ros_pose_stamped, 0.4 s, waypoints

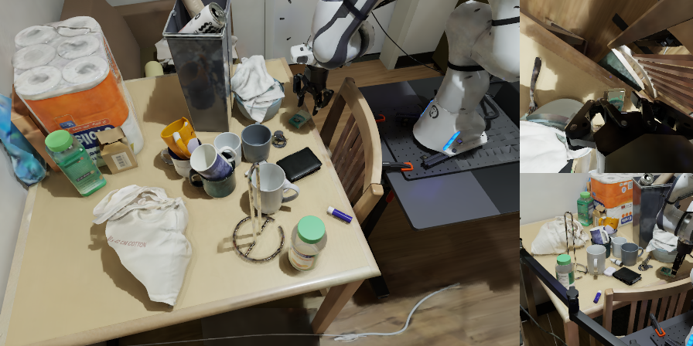R 384 -165 34, 13 11 -99, -59 81 1, 57. Camera 692 619 802, -11 -58 -81, -98 19 -1
pose: {position: {x: 0.3842, y: -0.1645, z: 0.0336}, orientation: {x: -0.306, y: 0.948, z: 0.033, w: 0.077}}
gripper: {position: 0.0574}

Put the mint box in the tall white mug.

pose: {position: {x: 0.3877, y: -0.1666, z: 0.0140}, orientation: {x: -0.312, y: 0.946, z: 0.031, w: 0.082}}
gripper: {position: 0.0579}
